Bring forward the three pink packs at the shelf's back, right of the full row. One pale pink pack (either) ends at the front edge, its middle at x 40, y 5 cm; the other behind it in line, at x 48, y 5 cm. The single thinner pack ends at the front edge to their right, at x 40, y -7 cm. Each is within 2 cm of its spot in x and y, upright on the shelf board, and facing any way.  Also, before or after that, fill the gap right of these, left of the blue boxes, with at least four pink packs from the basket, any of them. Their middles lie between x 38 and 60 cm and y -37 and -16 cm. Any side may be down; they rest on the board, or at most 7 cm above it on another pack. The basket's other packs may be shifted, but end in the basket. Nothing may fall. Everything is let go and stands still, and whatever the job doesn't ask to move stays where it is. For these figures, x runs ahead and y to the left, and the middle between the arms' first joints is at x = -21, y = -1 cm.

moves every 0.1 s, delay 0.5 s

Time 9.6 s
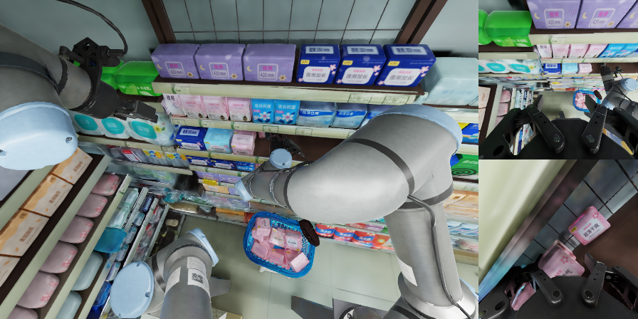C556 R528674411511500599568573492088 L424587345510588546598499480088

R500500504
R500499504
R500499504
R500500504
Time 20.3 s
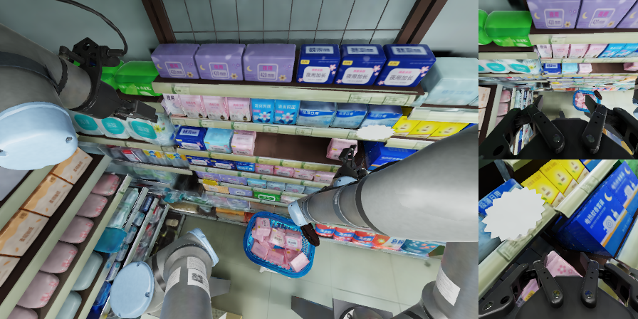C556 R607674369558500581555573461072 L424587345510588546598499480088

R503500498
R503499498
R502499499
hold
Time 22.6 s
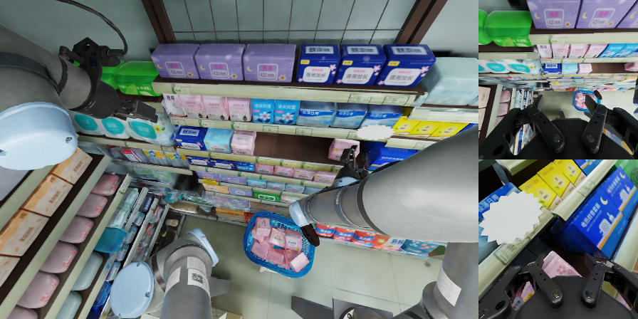C556 R609674368560500580555573460087 L424587345510588546598499480088

R495500492
R495500493
R495501493
R496501493
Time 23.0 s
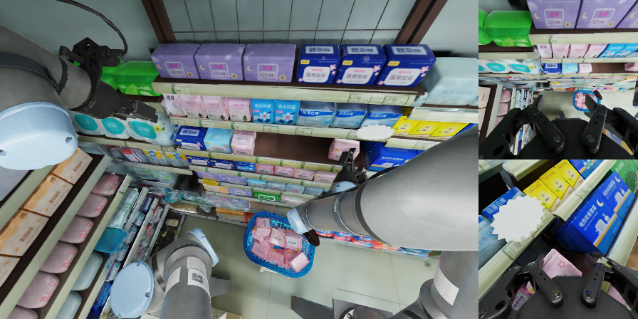C556 R606674364560500580555573460087 L424587345510588546598499480088

R497501493
R497500494
R497500494
R497500495
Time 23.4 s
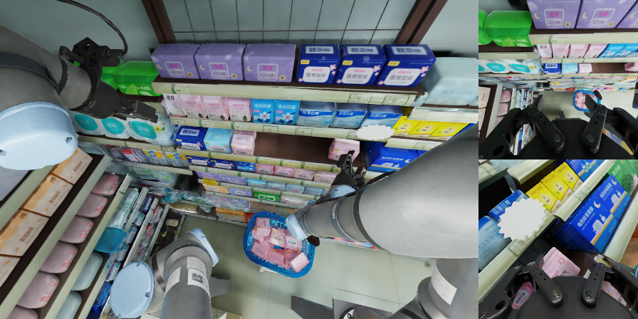C556 R604674361560500580555573460087 L424587345510588546598499480088

R497501495
R498500496
R498500496
R499500497
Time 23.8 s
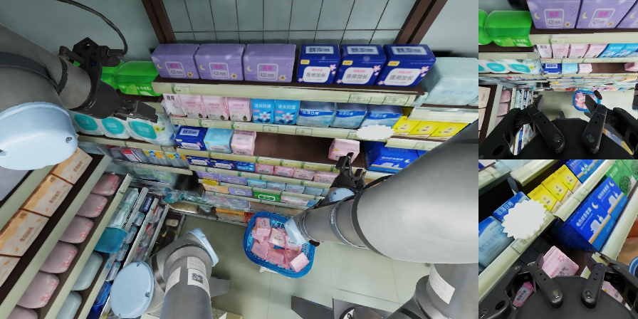C556 R602674359560500580555573460087 L424587345510588546598499480088

R499501497
R499501497
R499501497
R499500497
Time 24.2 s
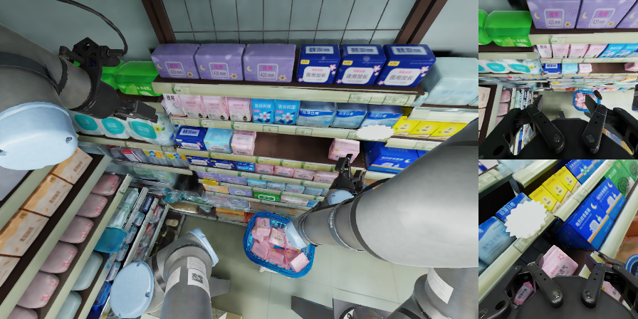C556 R601674357560500580555573460087 L424587345510588546598499480088

R499500497
R498500497
R499501497
R499501497
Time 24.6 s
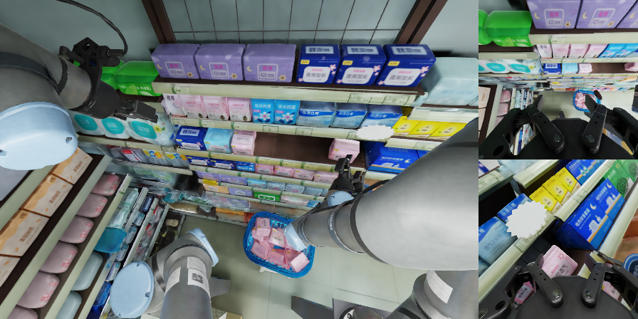C556 R601674357560500580555574460087 L424587345510588546598499480088

R499500497
R499500497
R499500498
hold
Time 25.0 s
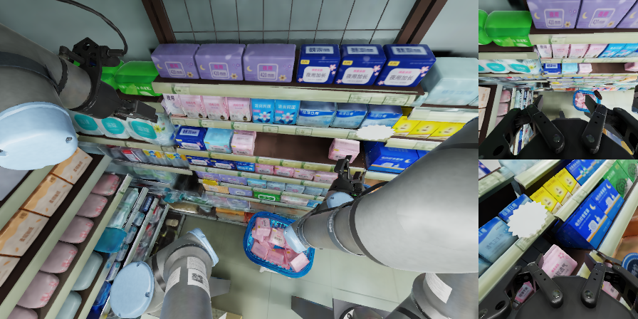C556 R600674356560500580555573460087 L424587345510588546598499480088

hold
hold
hold
R500501499499499499500
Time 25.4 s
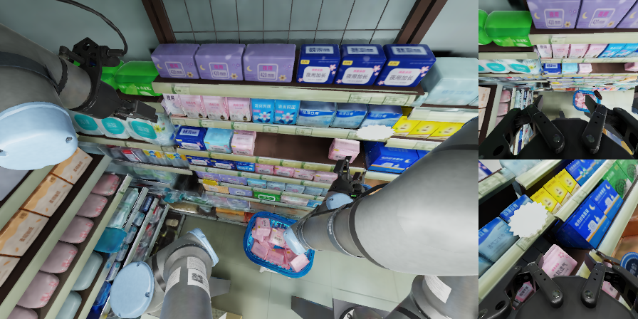C556 R600674355560500580555574460087 L424587345510588546598499480088

R499500500498499498500
R497500502497499496500
R494499504496499494500
R491499505495498492500
R489500506493497490500
R487500508492496488500
R485499509490496486500
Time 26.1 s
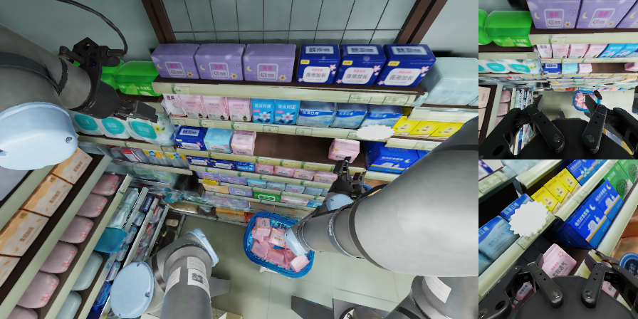C556 R599674355559500581556572459087 L424587345510588546598499480088

R484499509490495484500
R482498509489495483500
R480498510489495481500
R478498510488495479500
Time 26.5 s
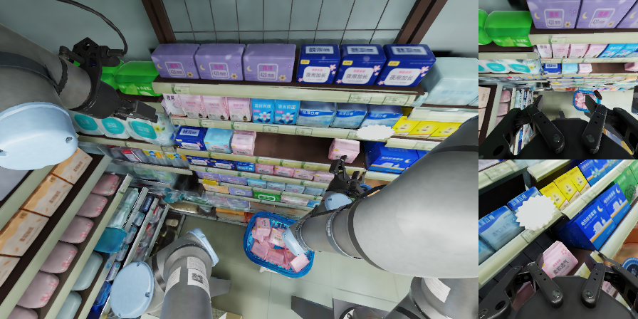C556 R596673356557500582564562456087 L424587345510588546598499480088

R478498511488494478500
R477498511487493477500
R475498511487493476500
R474497511488493475500
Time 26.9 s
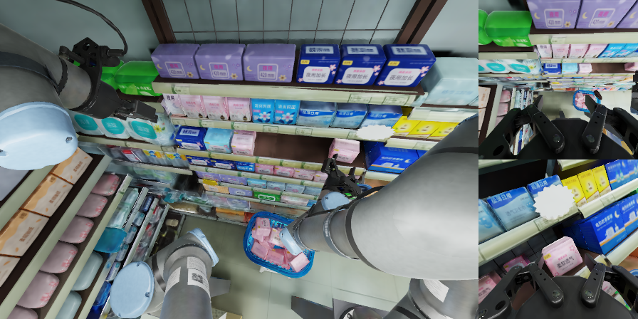C556 R590673360552500586578541453087 L424587345510588546598499480088

R473497510489494474500
R473497510489493473500
R471497510489493472500
R471497510489493471500
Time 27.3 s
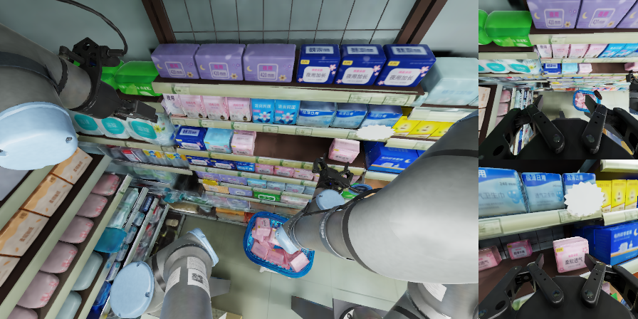C556 R582672363545500589589510455087 L424587345510588546598499480088

R470496509490493471500
R471496508491493471500
R471496508492493472500
R471496508492493472500
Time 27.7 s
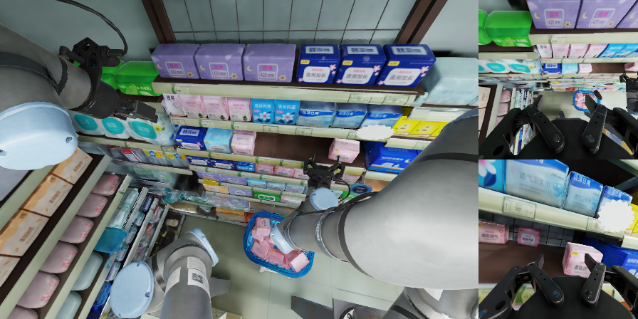C556 R573671367537500593589473464087 L424587345510588546598499480088

R471497507493493472500
R471496506493493472500
R472496505495493472500
R472496505495494473500
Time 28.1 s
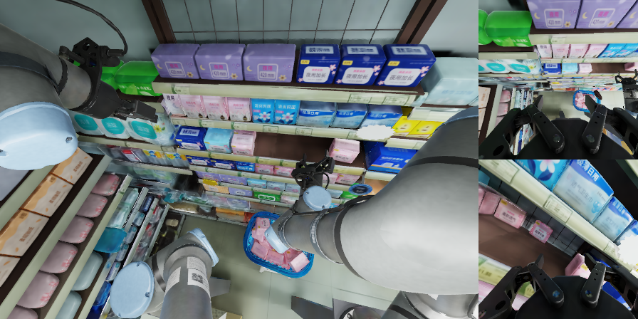C556 R562670370529500596575438477087 L424587345510588546598499480088

R474497504496494474500
R474497504496494476500
R476497503497494477500
R477497503498495479500
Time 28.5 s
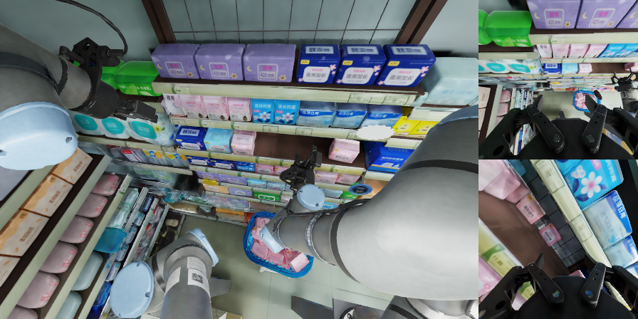C556 R552669373520500598550414490087 L424587345510588546598499480088

R480497502498495480500
R481498502498495482500
R483498502499496484500
R484498501500497486500
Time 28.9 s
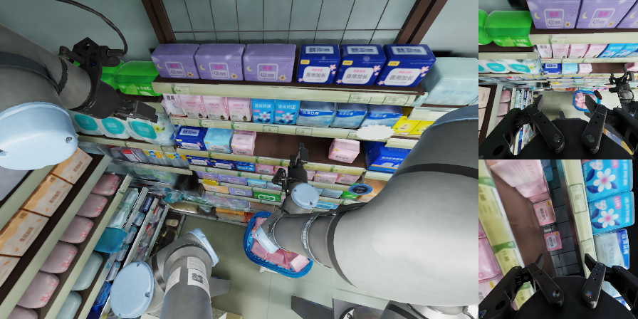C556 R542668374513500599519402498087 L424587345510588546598499480088

R487498501500497488500
R490499501499497490500
R493499501499498493500
R496499500500499496500
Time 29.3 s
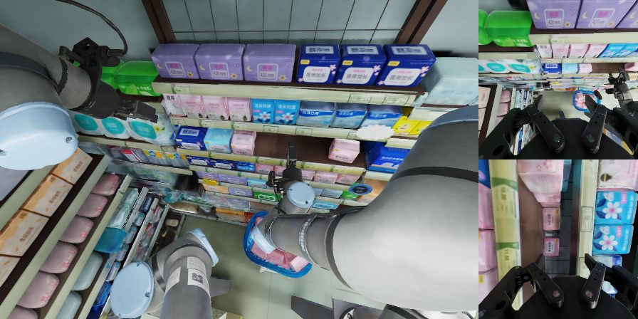C556 R536667375507500600497400501087 L424587345510588546598499480088

R497499500
hold
hold
hold
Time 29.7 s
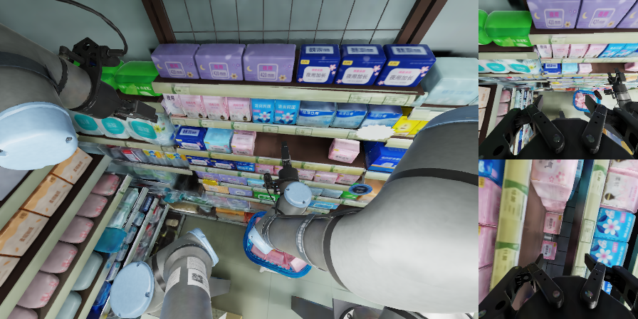C556 R531666375503500600480402501087 L424587345510588546598499480088

hold
R500501500500500500460
R500500500500500500460
R500500500500500500460
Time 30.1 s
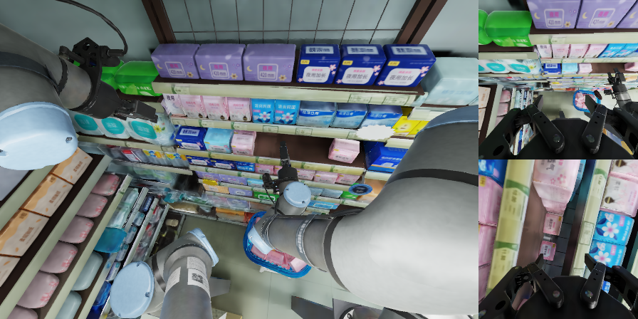C556 R530666375502500600477403500087 L424587345510588546598499480088

R500500500500500500460
R500500500500500500460
R500500500500500500460
R500500500500500500467
R500500500500500500481
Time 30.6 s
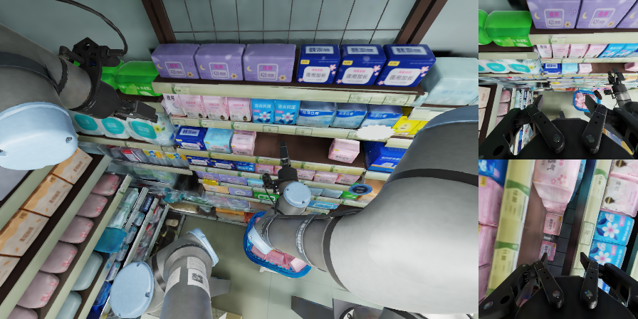C556 R530666375502500600477403500065 L424587345510588546598499480088

R500500500500500500493
hold
hold
hold
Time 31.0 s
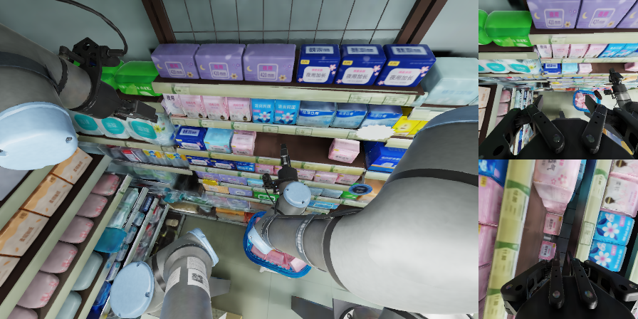C556 R530666375502500600477403501013 L424587345510588546598499480088

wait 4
R499503505
R499506510
R499509514
R500509514
R500509514
R500509514
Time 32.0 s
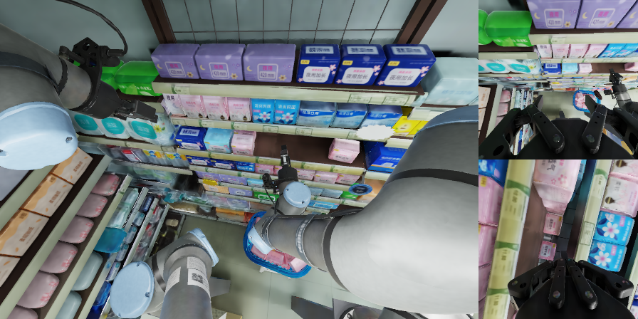C556 R530666375502500600477403500000 L424587345510588546598499480088

R500509513
R500507513
R501505514
R501505516
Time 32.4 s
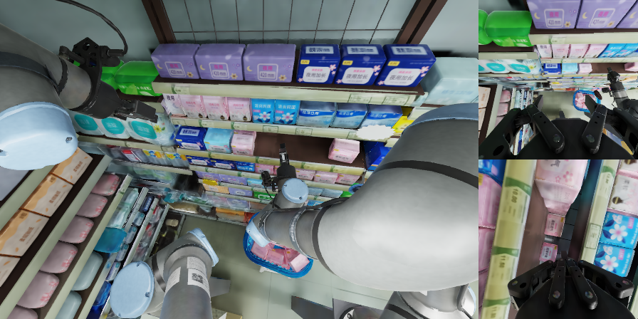C556 R530669380502500600477403500000 L424587345510588546598499480088

R502505516
R502505516
R502505516
R501504514
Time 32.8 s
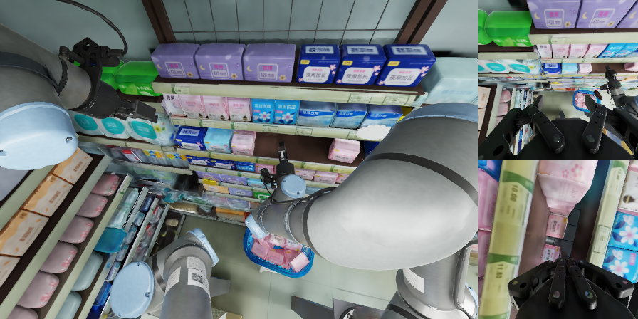C556 R529672385502500600477403500000 L424587345510588546598499480088

R502503513
R502501514
R503501516
R502501516
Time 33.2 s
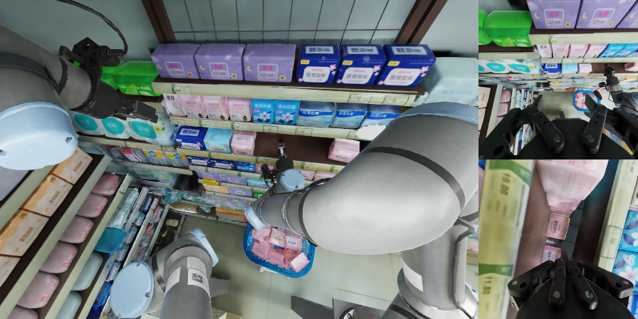C556 R530673391502500600477403500000 L424587345510588546598499480088

R503501516
R503501516
R503501515
R502502515
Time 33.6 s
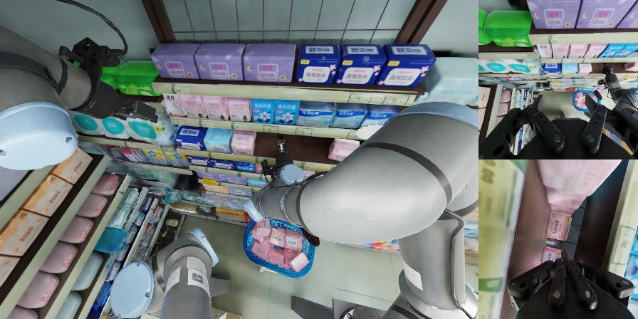C556 R530674396502500600477403500000 L424587345510588546598499480088

R502501515499500499500
R503501514499500498500
R503501513
R502502511499500498500
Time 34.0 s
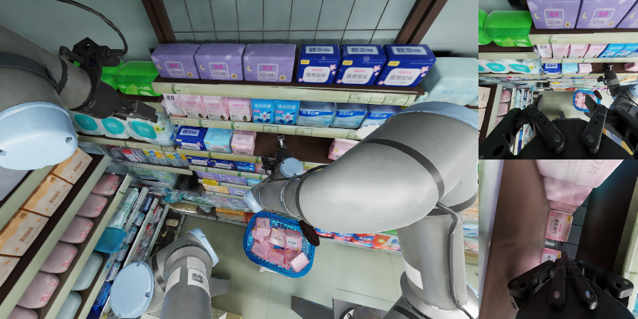C556 R531674402502500600477403500000 L424587345510588546598499480088

R502501511
R502501509
R502501509499500499500
R501502507
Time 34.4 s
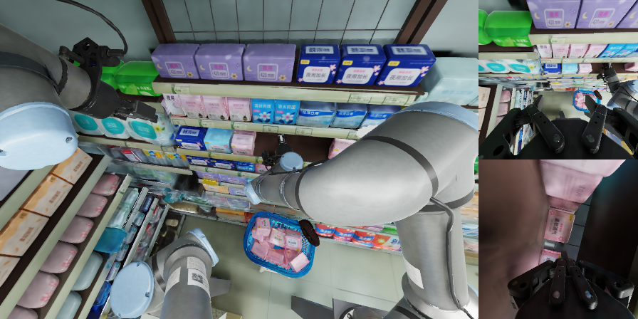C556 R531674407502501600476403501000 L424587345510588546598499480088

R501501507498500496500
R501502506498500495500
R501501506497500494500
R501501505498500495500
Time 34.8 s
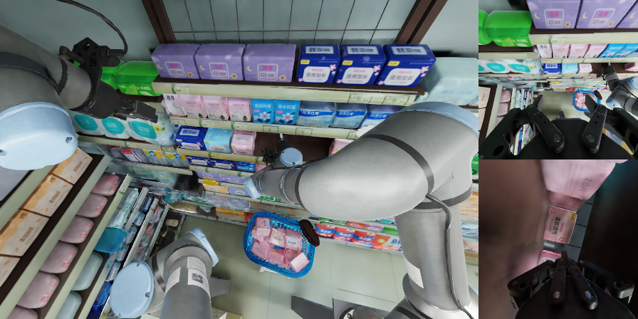C556 R532674410502501600475403502000 L424587345510588546598499480088

R501501504498500495500
R501501504498500495500
R501502504498500496500
R501501503
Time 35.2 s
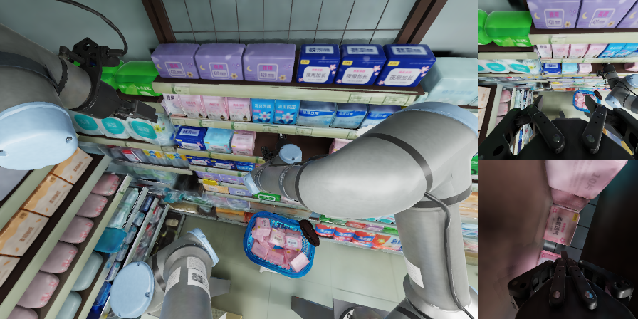C556 R532674413502504600470405504000 L424587345510588546598499480088

R501501502499500498500
R501501502498500497500
R501501503498500497500
R501500503498500497500
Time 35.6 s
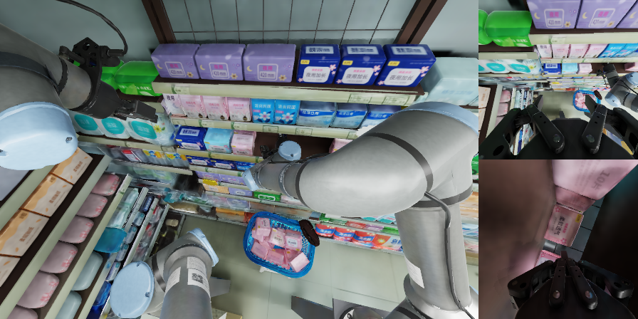C556 R532674415502506600465407506000 L424587345510588546598499480088

R501500503499500497500
R501501503498500497500
R501501503499500497500
R500501503498500497500
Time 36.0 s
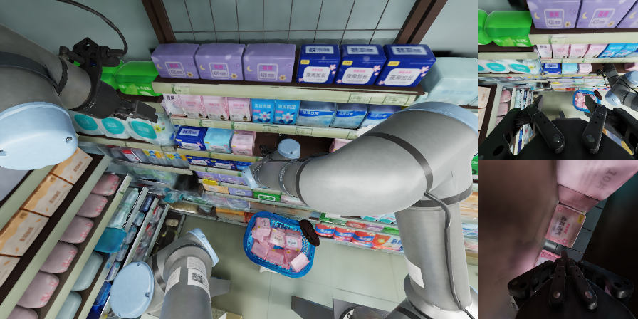C556 R532674415502507600462408508000 L424587345510588546598499480088

R501501503499500496500
R501501503498500497500
R501501503498500497500
R500501502
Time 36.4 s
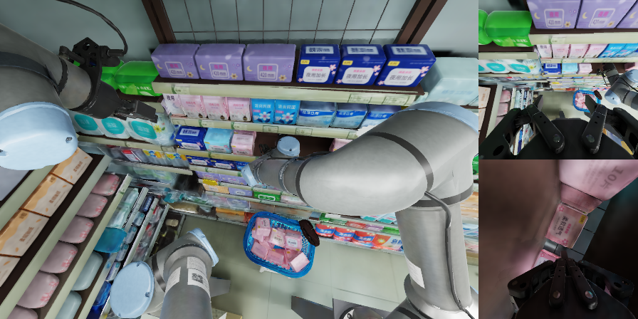C556 R532674417502510600458410510000 L424587345510588546598499480088

hold
hold
hold
hold
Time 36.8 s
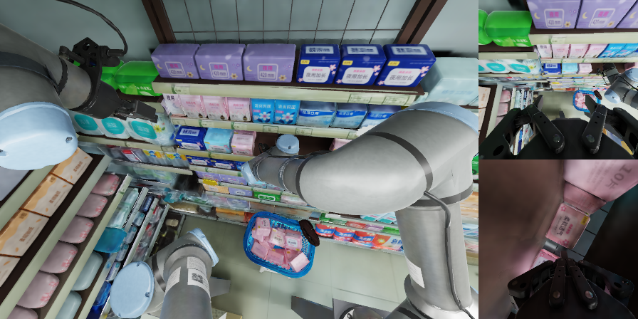C556 R532674418503511599455412511000 L424587345510588546598499480088

R501501500500500500540
R501500500500500500540
R500500500500500500540
R500500500500500499540
R500500500500500499540
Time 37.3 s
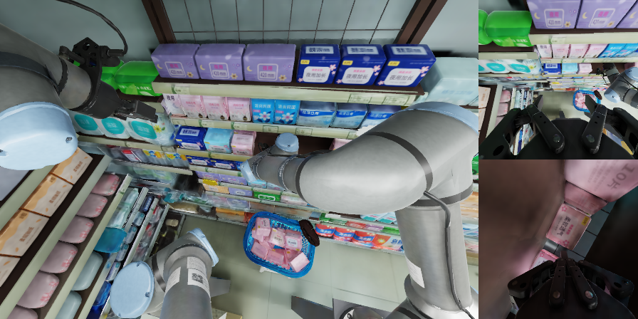C556 R532674418503512599454412512000 L424587345510588546598499480088

R500500500500500500540
R500500500500500500530
R500500500500500500518
R500500500500500500507
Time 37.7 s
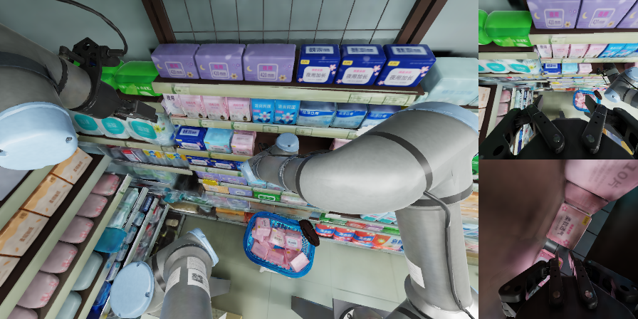C556 R532675418503512599454412512029 L424587345510588546598499480088

hold
hold
hold
hold
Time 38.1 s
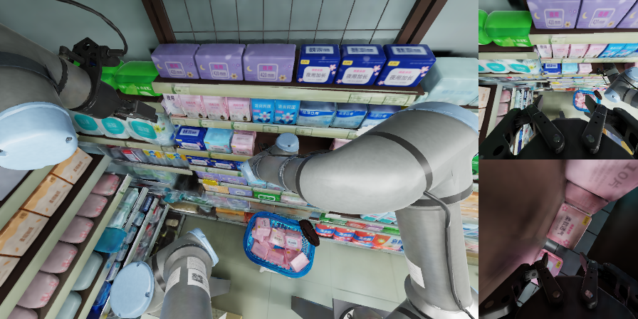C556 R532675418503512599453412512073 L424587345510588546598499480088

hold
hold
hold
R500500506
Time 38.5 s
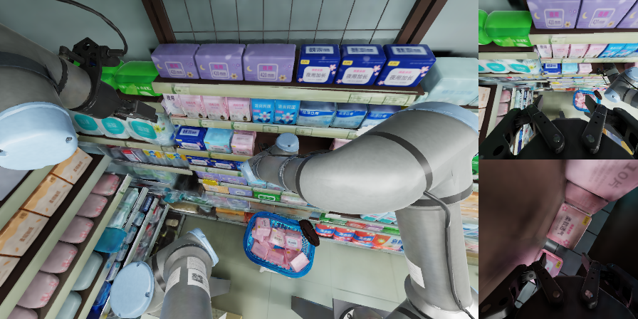C556 R532675418503512599454412512077 L424587345510588546598499480088

R499500512
R499500517
R499500516
R500500516
R499500515
R500500514
R500500510
R500500509
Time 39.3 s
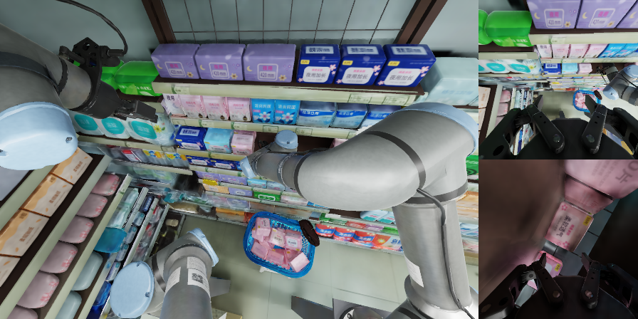C556 R532675422503512599454412512077 L424587345510588546598499480088

R499500509
R500500510
R500500509
R500500508
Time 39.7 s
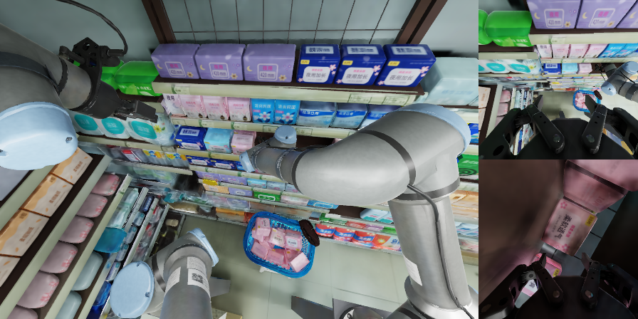C556 R532675427503512599454412512077 L424587345510588546598499480088

R499500508
R500500507
R500500506
R500500505
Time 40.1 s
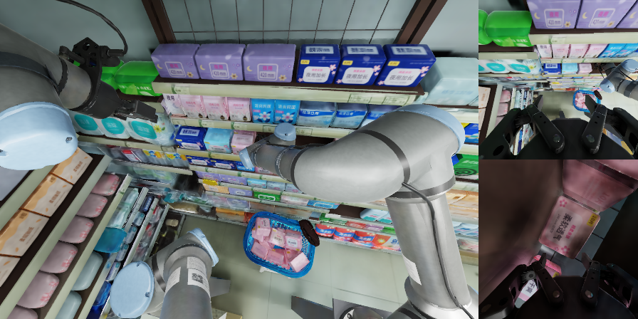C556 R532675430503512599454412512077 L424587345510588546598499480088

R500500505
R500500505
R500500504
R500500504
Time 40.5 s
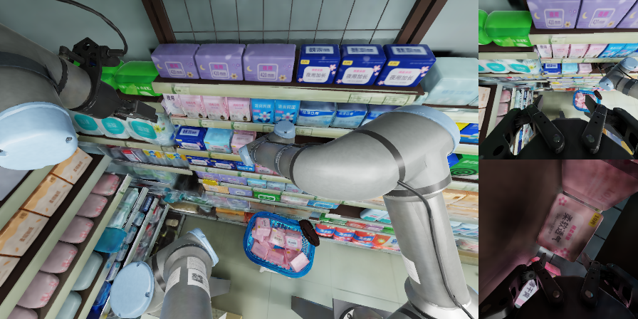C556 R532675433503512599454412512077 L424587345510588546598499480088

R500500504
R500500504
R500500503
R500500503
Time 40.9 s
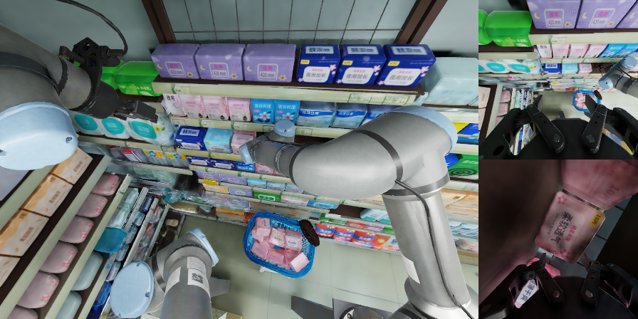C556 R531675435503512599454412512077 L424587345510588546598499480088

R500500503
R500500503
R501500503
R501500503
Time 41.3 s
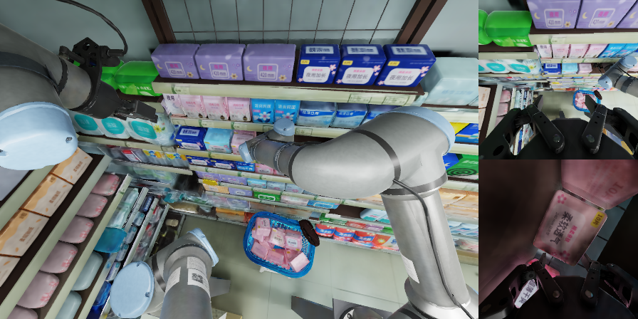C556 R531675436503512599454412512077 L424587345510588546598499480088

R500500503
R500500503
R500500503
hold
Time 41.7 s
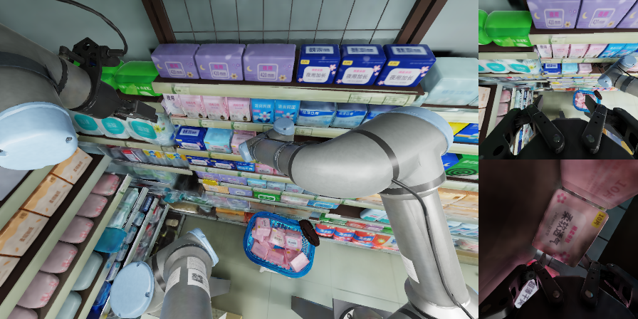C556 R531675437503512599454412512077 L424587345510588546598499480088

hold
hold
hold
R500500500500500500481
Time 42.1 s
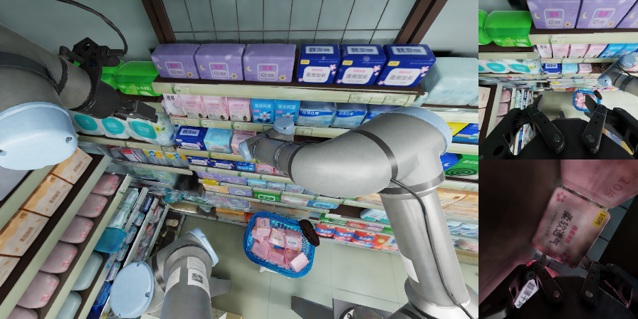C556 R531675438503512599454412512077 L424587345510588546598499480088

R500500500500500500481
R500500500500500500481
R500500500500500500495
hold
hold
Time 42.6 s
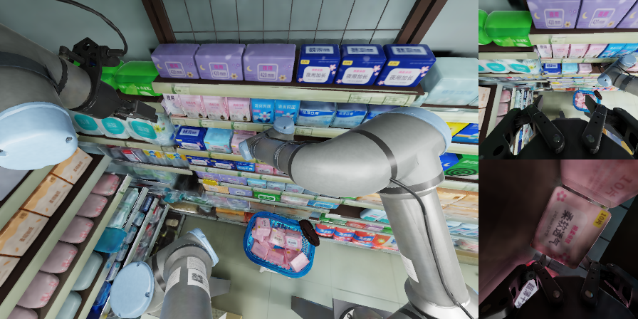C556 R531675438503512599454412512077 L424587345510588546598499480088

hold
hold
hold
hold
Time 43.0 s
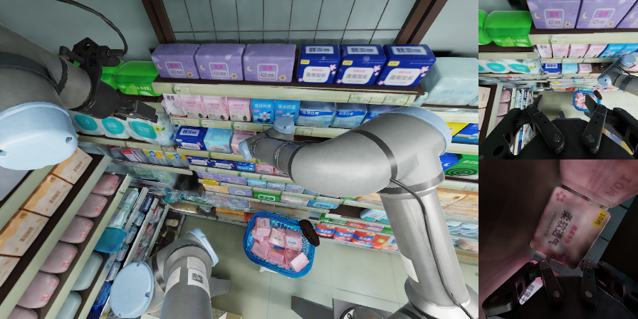C556 R531674438503512599454412512058 L424587345510588546598499480088

hold
R500501497
R499501495
R499501493
R498500494
R498500494
R498500495
R498500495
R498500495
R499500496
R499500496
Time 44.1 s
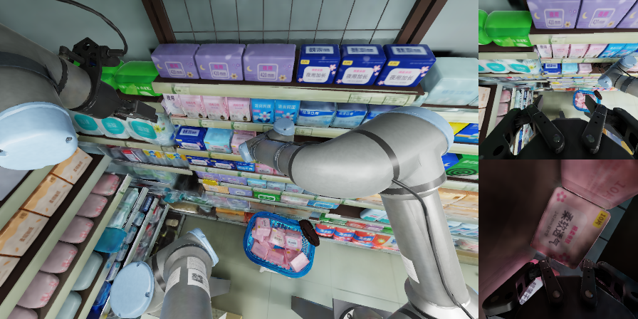C556 R531675436503512599454412512058 L424587345510588546598499480088

R499500497
R499500496
R499500497
R499500497
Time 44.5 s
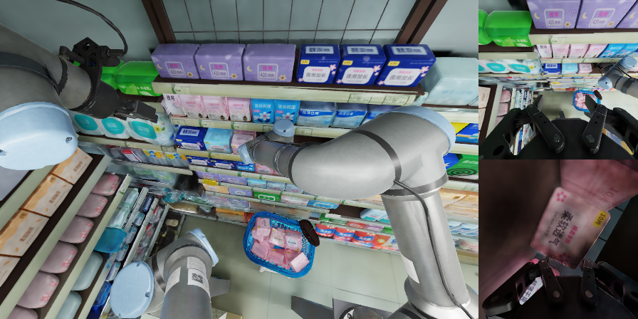C556 R531675435503512599453412512058 L424587345510588546598499480088

R498500497
R498500496
R498500496
R499500497
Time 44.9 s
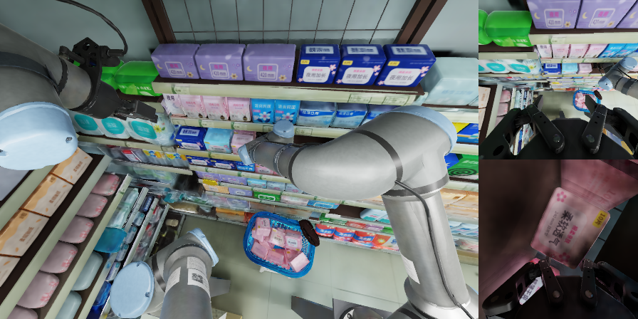C556 R531675434503512599453412512058 L424587345510588546598499480088

R499500497
R499500497
R499500498
hold
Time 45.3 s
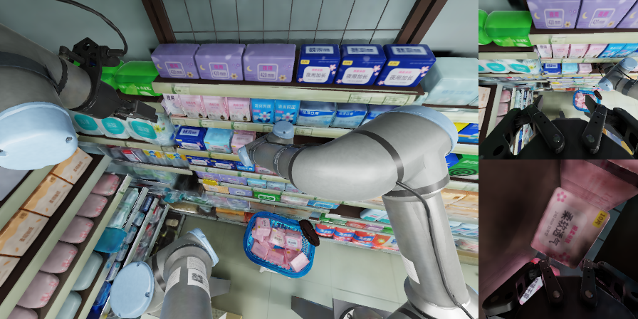C556 R530675432503512599453412512058 L424587345510588546598499480088

hold
hold
R499500500500499500519
R499500500500499500519
